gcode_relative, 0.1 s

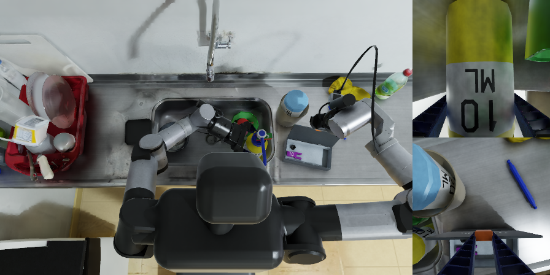R 358 -408 260, 35 -8 -94, -22 -97 0, 26. L 331 -189 113, -30 -84 -45, 94 -34 0, 88. Camera -18 29 1218, 33 0 -94, -1 -100 0

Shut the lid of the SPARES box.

T1 G91 G1 X-5.1 Y0.9 Z1.4 A0.4 B0.5 C0.0 S19.5
T2 G91 G1 X0.0 Y0.0 Z0.0 A0.0 B0.0 C0.0 S47.8
